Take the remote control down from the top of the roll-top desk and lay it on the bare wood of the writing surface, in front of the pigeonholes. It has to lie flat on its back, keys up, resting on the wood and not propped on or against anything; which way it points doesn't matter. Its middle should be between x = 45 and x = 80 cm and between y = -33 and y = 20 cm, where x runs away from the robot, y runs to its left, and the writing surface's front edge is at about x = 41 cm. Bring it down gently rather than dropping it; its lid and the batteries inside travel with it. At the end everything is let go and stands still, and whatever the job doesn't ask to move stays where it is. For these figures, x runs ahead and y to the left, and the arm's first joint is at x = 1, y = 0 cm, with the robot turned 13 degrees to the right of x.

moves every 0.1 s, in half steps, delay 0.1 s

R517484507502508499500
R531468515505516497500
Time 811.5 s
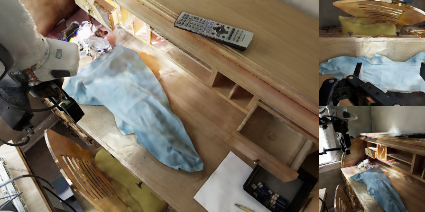C565 R444653318505600493425509566084e360571235

R561442528508528494500
R584422541511538491500
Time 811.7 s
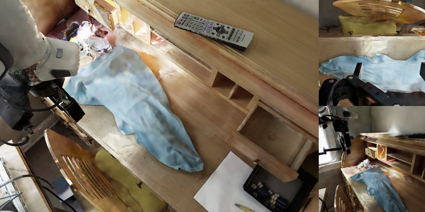C565 R446652319506600494428509569084e361571235

R604410551512546489500
R616406558512552489500
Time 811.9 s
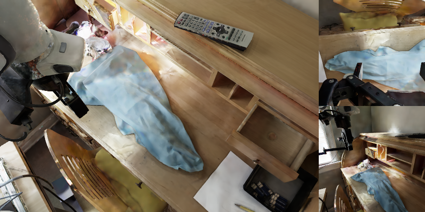C565 R451646321508600497435508575084e362570237

R626408561511554491500
R631412565509554490500
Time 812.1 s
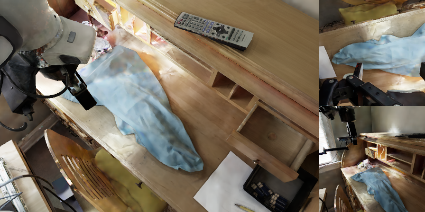C565 R459639325511599500445506583084e365569241

R623424558507548491500
R610436552507542491500
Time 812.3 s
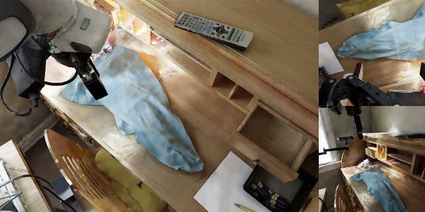C565 R468633329514599502457504590084e370567246

R597444547504538493500
R568458532502528494500
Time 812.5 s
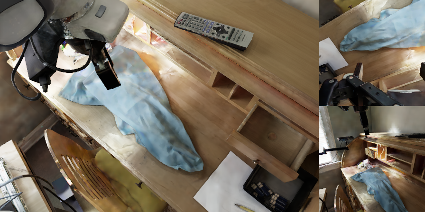C565 R476629333516599503466502594084e375566250

R566458529502528494500
R570456531502530494500
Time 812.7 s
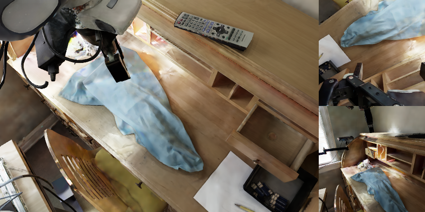C565 R481627336518598504473501596084e380566253

R580452531504534493500
R566460525502528494500
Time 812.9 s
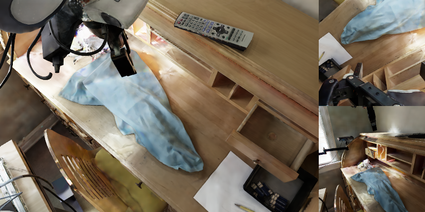C565 R485624338520598504479500598084e383566255

R569464528503528497500
R574466532504530495500
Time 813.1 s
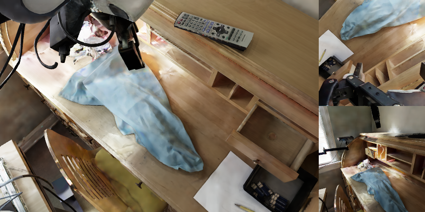C565 R490621340521598505486498599084e386566257

R585462537504534493500
R569470528502526494500
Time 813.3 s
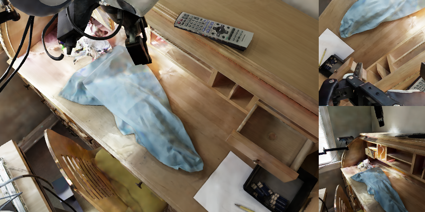C565 R495619342523597505493496600084e390567259

R572472531503528497500
R578472533504530495500
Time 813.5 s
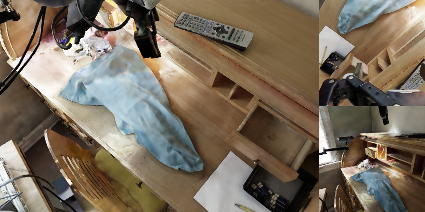C565 R500618344525597505499495600084e394568262

R587470537504534493500
R570474531504526495500
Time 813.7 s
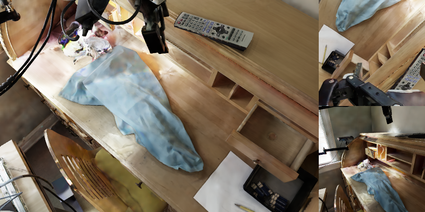C565 R505616347527596505506493600084e398569264

R574480534503528497500
R579482535506530495500
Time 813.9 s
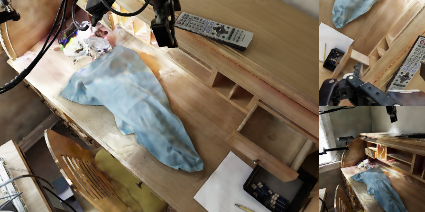C565 R512615349529596504514491599084e404571267

R588482540506534493500
R571484535504526495500
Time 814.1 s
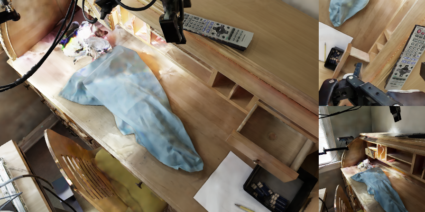C565 R516615351530595504519490598084e407572269

R567490536503526497500
R561494532503524497500
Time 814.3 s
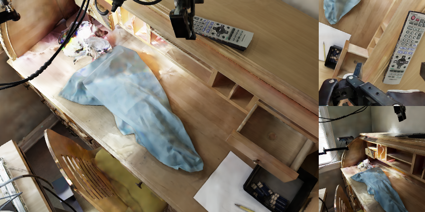C565 R522614353532595504525488596084e412575272

R558492531504524495500
R551494525504520495500
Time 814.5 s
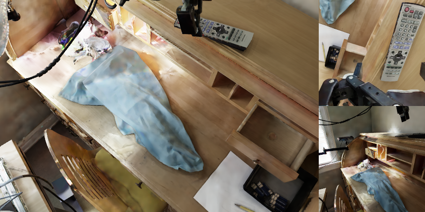C565 R526615355532595503530486594084e416578275

R542494520501518496500
R533494514501514496500
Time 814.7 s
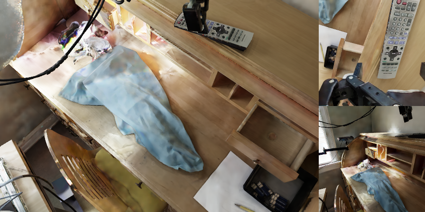C565 R529615357533594503534485593084e419580277

R528492512499514496500
R524494509499512496500
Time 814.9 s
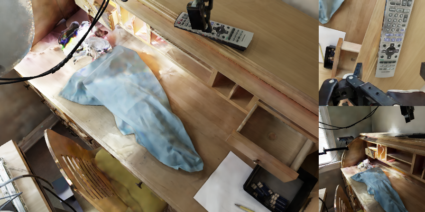C565 R531615358534594503536484592084e422582279

R523494509499512498500
R521496508499512498500
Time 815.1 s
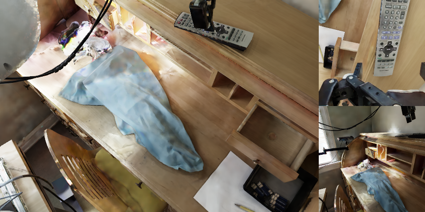C565 R533616359534594503538483591084e423583280

R523496507499512498500
R519496506499510496500
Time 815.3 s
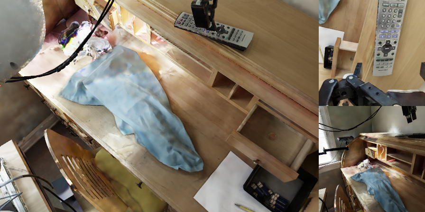C565 R534616360534594503540483590084e424585281

R513494504499508498500
R508492500497506497500
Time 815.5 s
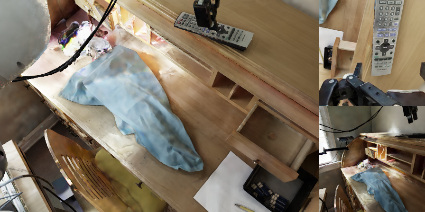C565 R535616360535594503541482590084e425586282

R504490499497506497500
R502490499497506497500
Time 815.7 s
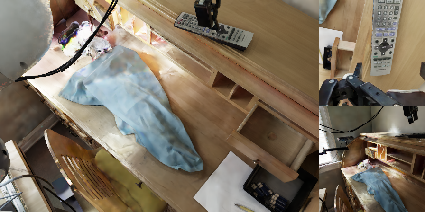C565 R536616361535594503541482589084e426586282

R502490499497506497500
R502494499
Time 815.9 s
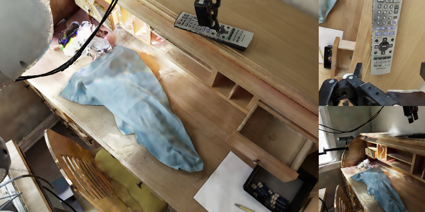C565 R536616360535594502542482589084e426586283

R502496501
hold
